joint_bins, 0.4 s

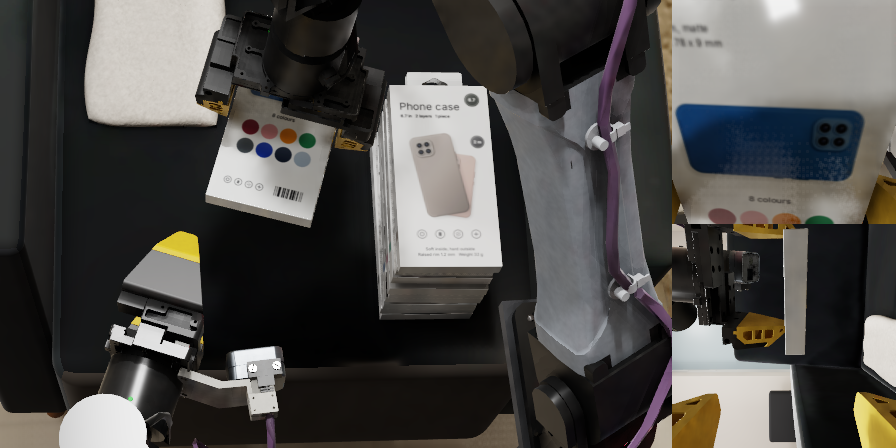R joints 126 188 133 54 57 90, -257 388 222, 37 93 -1, 1 -2 -100, 67. L joints 117 125 64 -28 -4 46, -171 511 222, -8 -2 -100, 95 -31 -7, 85. Camera -276 10 1229, 13 37 -92, 99 -9 10

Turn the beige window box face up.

128 128 128 128 128 128 184 151 121 114 137 129 151 205
